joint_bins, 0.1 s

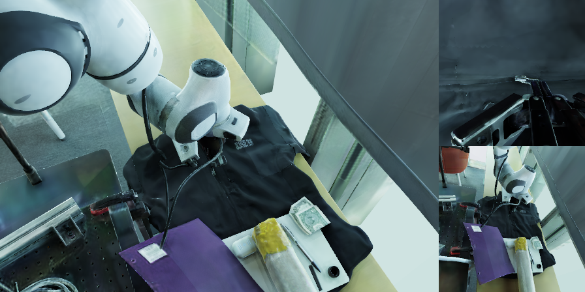R joints 17 53 3 -104 -9 158 25, 577 212 34, 0 -1 -100, -3 100 -1, 6. Camera 388 -301 862, 22 55 -81, 93 -37 0

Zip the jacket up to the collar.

131 129 128 131 128 126 131 1
